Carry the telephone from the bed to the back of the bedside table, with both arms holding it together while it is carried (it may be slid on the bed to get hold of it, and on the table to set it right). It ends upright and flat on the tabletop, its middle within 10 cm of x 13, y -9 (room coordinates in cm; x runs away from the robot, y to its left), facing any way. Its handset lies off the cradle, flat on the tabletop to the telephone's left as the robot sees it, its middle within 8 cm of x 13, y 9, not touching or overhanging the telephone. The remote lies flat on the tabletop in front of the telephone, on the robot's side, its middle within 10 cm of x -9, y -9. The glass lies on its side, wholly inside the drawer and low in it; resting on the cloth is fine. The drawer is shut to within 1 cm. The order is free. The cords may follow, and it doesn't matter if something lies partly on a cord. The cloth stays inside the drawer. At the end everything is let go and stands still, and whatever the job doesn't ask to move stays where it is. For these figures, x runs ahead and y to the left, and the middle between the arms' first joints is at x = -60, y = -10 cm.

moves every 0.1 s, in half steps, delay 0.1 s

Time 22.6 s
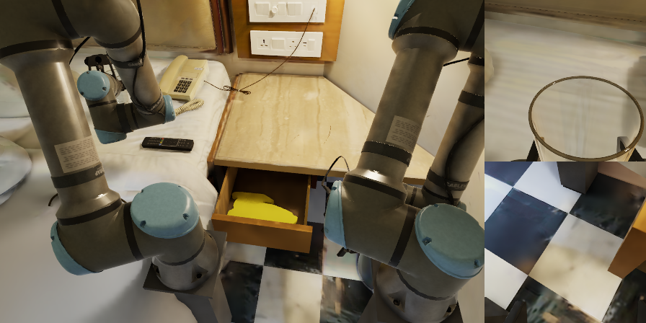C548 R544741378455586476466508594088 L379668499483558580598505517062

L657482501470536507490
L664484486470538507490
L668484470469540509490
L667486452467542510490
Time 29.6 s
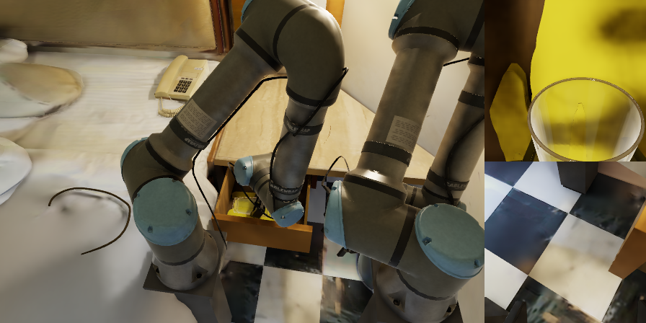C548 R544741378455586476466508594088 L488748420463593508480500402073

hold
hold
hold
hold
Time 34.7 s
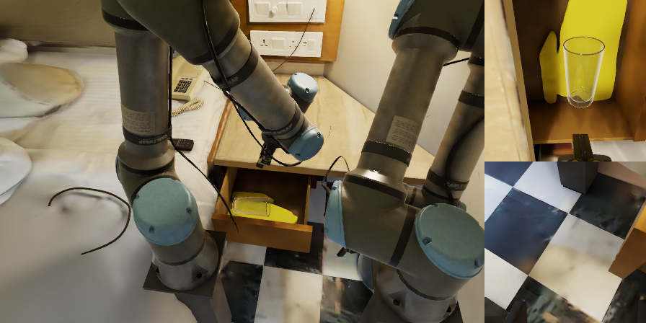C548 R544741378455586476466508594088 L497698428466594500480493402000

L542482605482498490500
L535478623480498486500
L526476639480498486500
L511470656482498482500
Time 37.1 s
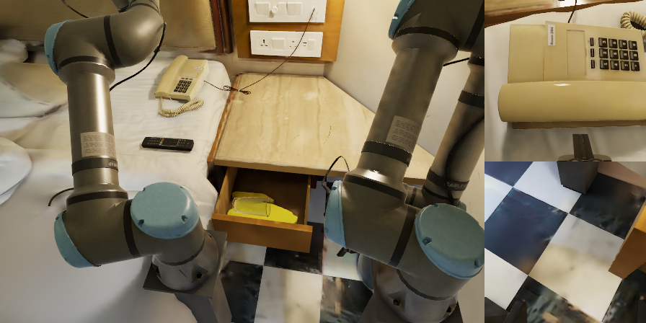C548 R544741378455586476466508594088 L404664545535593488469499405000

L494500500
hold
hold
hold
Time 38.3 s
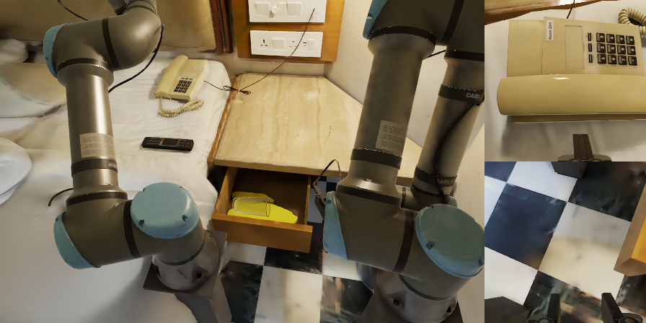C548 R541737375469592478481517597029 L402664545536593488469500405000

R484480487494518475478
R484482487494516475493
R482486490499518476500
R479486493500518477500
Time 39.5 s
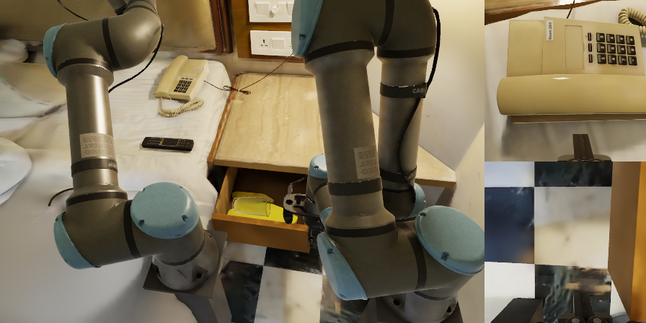C548 R528732374495600493519508598000 L402664545536593488469500405000

R475504506511514492500
R483508514510510493500
R489510523507506496500
R492514528507506496500
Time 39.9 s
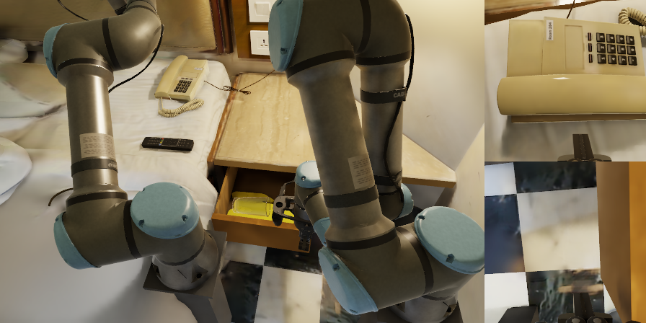C548 R525733376499600499526501597000 L402664545536593488469500405000

R492510523503506497500
R497508517
R501502516
R506500523504506501500
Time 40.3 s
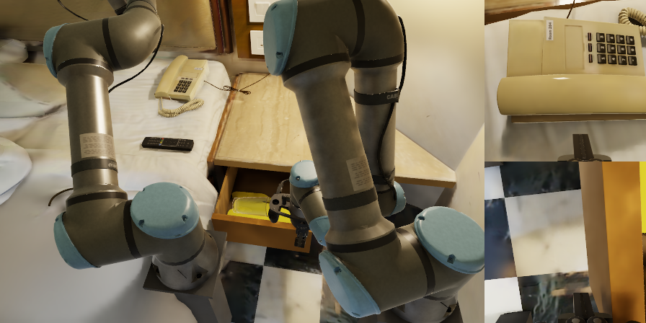C548 R523735380500600501529499596000 L402664545536593488469500405000

R507500530508512503500
R507500535513516504500
R506500523507510501500
R506500523508510503500
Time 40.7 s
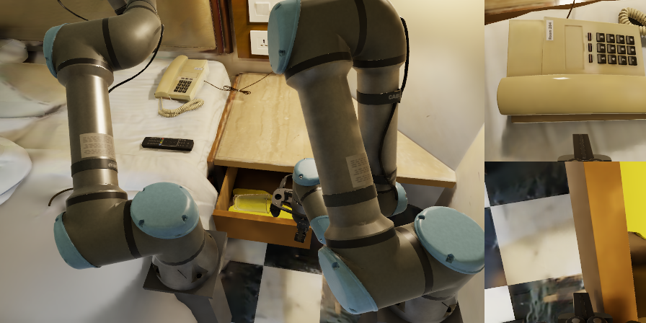C548 R524735385499600506535495593000 L402664545536593488469500405000

R506500525510514501500
R507500535513518504500
R507500533511518503500
R507502524508512503500
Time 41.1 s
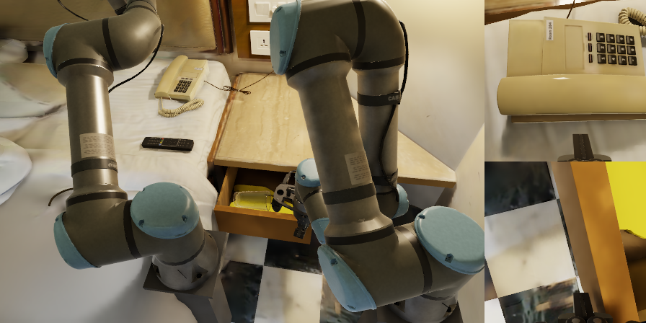C548 R525734390498599512543490590000 L402664545536593488469500405000

R504502524510514501500
R507502527511514503500
R507500535513518504500
R509500534513518504500
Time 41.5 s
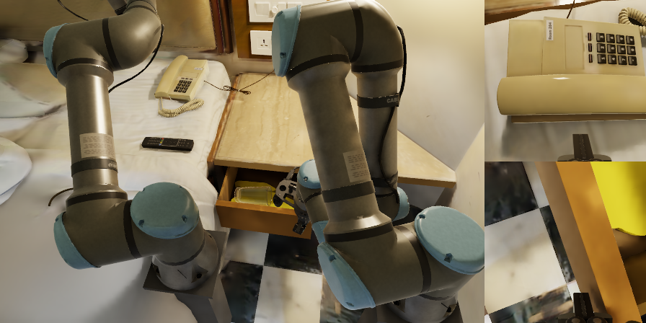C548 R526735394498598519551485585000 L402664545536593488469500405000

R509500534513520504500
R509500534514520506500
R509500534514520506500
R507500533513518504500
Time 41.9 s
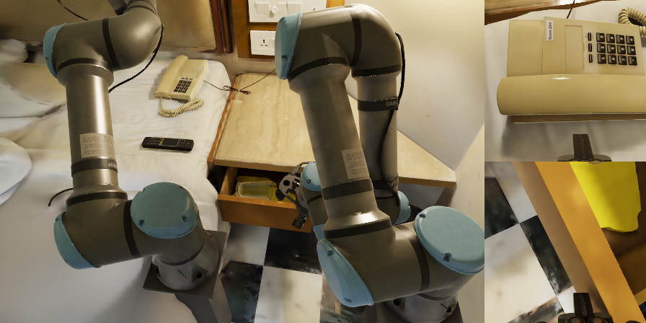C548 R528734400497596528561480576000 L402664545536593488469500405000

R507502533511518503500
R509500534513518504500
R509500534514518503500
R510500533514518503500
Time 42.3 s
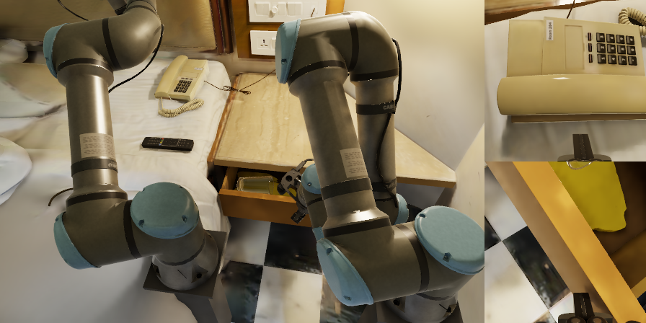C548 R529734406498593536570476567000 L402664545536593488469500405000

R507502533513518504500
R507502533513518504500
R509500534513518504500
R510500533513518504500
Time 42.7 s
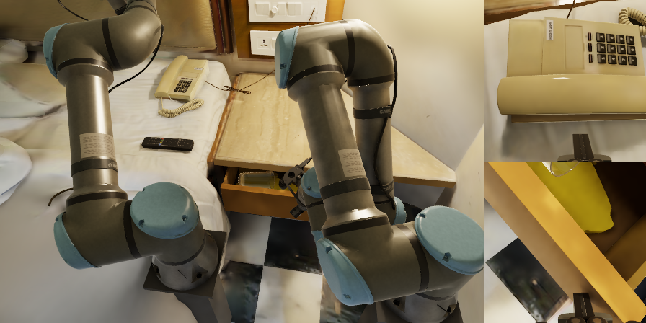C548 R530734412500590543578472557000 L402664545536593488469500405000

R507500533513518504500
R509500534513520504500
R509500534514520503500
R510500533513518504500
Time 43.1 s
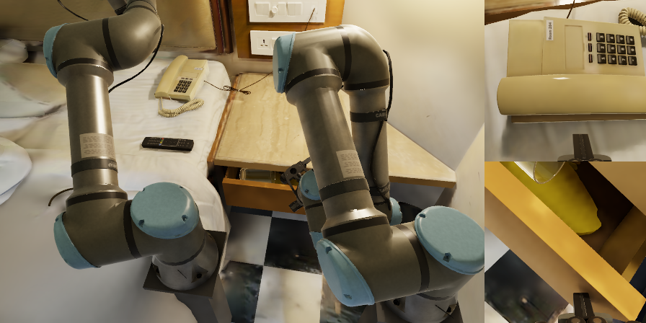C548 R531734418504586550584470545000 L402664545536593488469500405000

R507500533513518504500
R509500534513518504500
R509500534514520503500
R510500533513518504500
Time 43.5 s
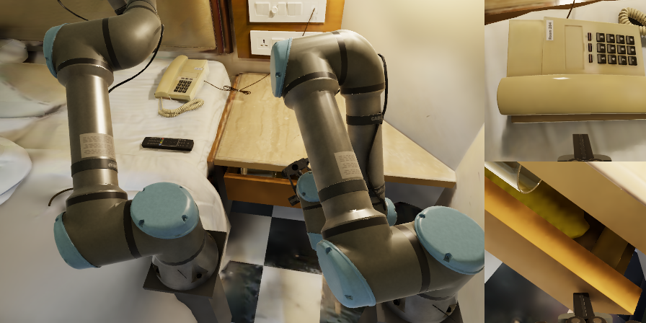C548 R533734425508581557590469531000 L402664545536593488469500405000

R506500525510514504500
R504500521508510503500
R504502516506508500500
R504502513504506501500
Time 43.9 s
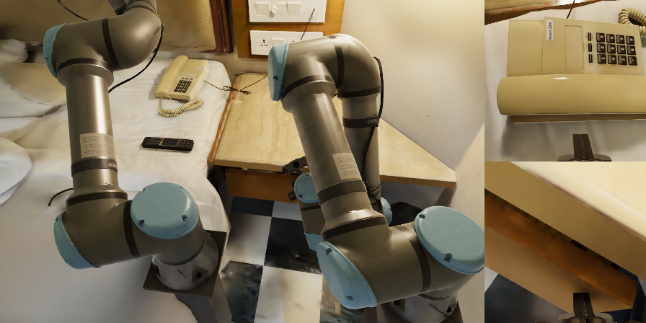C548 R534734429511579561592470523000 L402664545536593488469500405000

R503502511
R503500511503504500500
R504500513503506500500
R504498513504506501500
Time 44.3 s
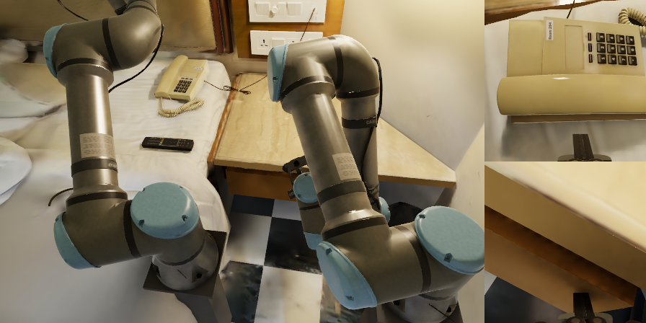C548 R534734430512578562593470520000 L402664545536593488469500405000

R503500508
R501498504
R500492494
R499486484
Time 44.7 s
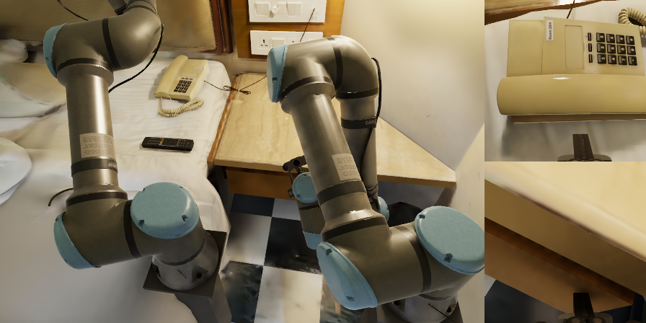C548 R534734431513577563594470518000 L402664545536593488469500405000

R497480475
R496480473
R496480473
R496480473
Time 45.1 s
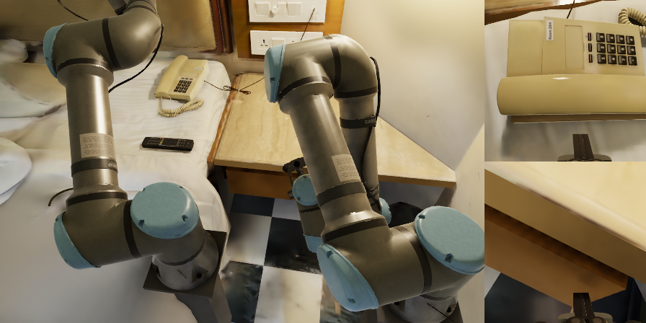C548 R534731427513577563594470518000 L402664545536593488469500405000

R496486482
R497480489
R499474496500498500500
R500466494497498500500
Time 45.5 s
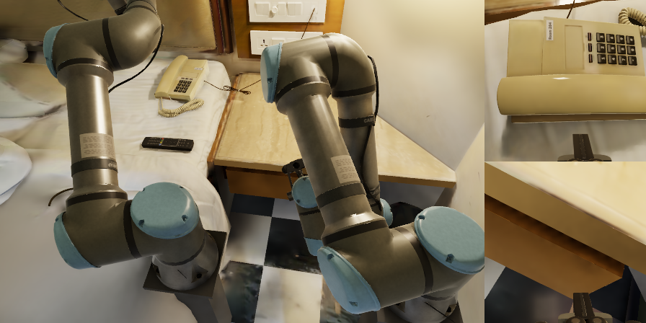C548 R533728424513577563594470518000 L402664545536593488469500405000

R499468496
R500468494497498500500
R500470494
R499470496490490501500
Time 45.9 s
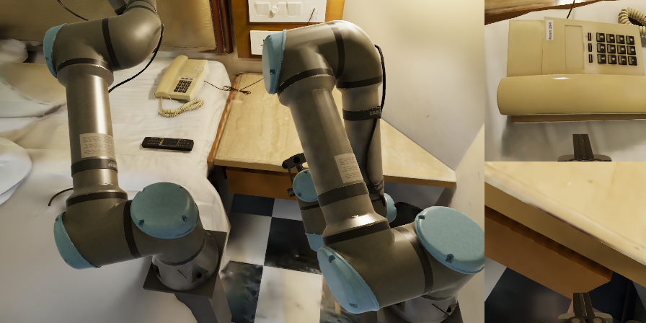C548 R533722423512578562594470519000 L402664545536593488469500405000

R499470499484484501500
R500470500483480503500
R500470500483480503500
R501468499483480503500
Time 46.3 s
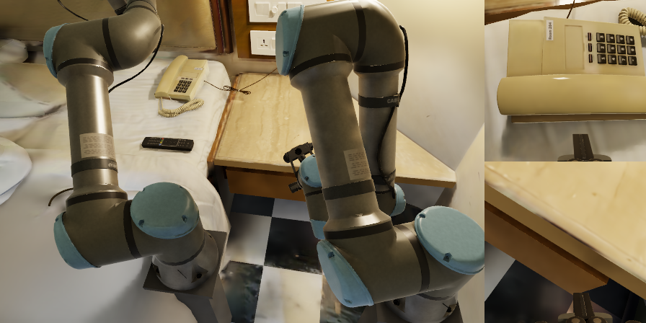C548 R532717423505583556591474531000 L402664545536593488469500405000

R500468500483482503500
R501470499483482503500
R500470500483480503500
R500468497483480503500
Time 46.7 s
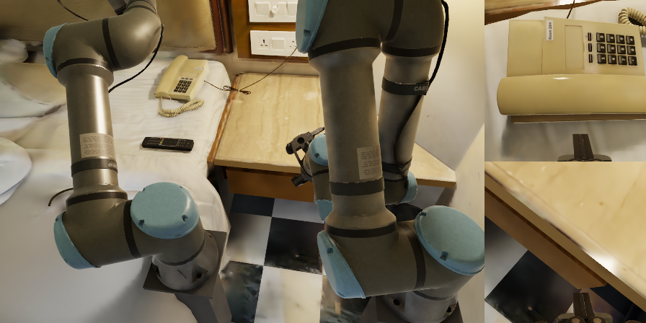C548 R532711423497589546587479544000 L402664545536593488469500405000

R499470499483480503500
R500468497483482503500
R501470501484482501500
R501480501490488501500
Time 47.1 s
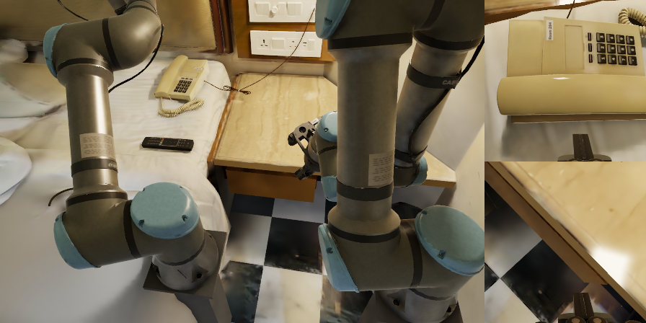C548 R532706422491593535581487557000 L402664545536593488469500405000

R500492503497494500500
hold
hold
hold
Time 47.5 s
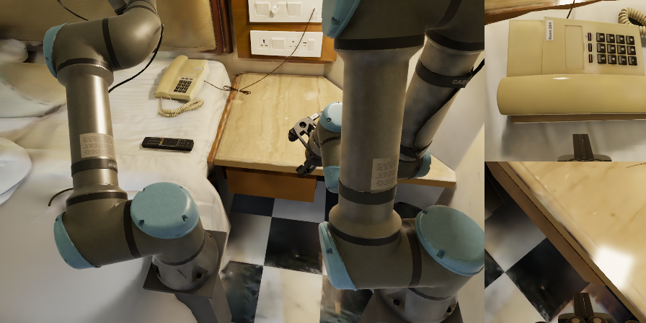C548 R532704422489594533579488560000 L402664545536593488469500405000

hold
R499502504
R494502523
R487500550503496500500
R480500579504494501500
R472498602506492500500
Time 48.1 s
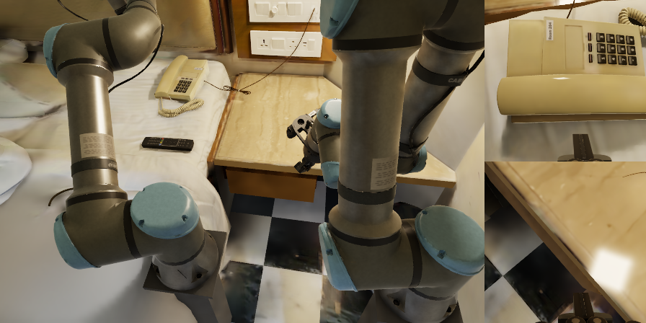C548 R531704428489594533578488561000 L402664545536593488469500405000

R460496622506490500500
R451492637508488500500
R441488650508486500500
R431482660510486501500
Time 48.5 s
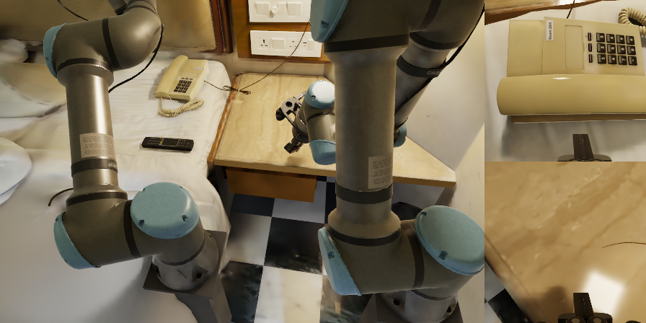C548 R524703450486592536574485565000 L402664545536593488469500405000

R418476664510484501500
R408470666510484501500
R397464663510484501500
R390458658510484501500
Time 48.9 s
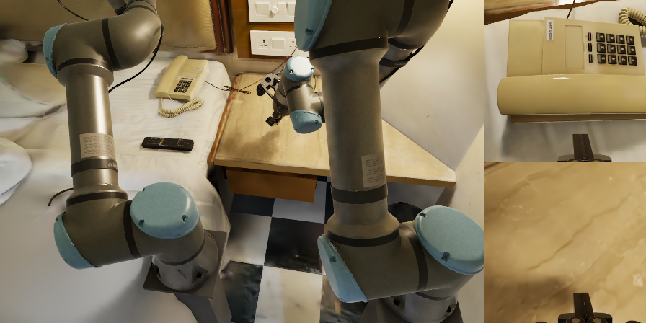C548 R509699480482590540568482571000 L402664545536593488469500405000

R383452649511484503500
R378446639511482503500
R377442623511484503500
R377440609510484501500
